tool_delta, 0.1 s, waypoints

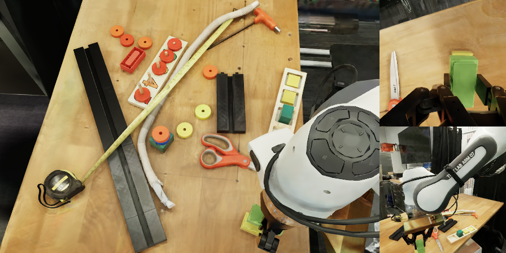R 133 612 118, 1 100 0, -40 1 -92, 32. Camera 685, -1 90 44, 100 1 0

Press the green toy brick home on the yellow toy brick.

R496506522499500501470
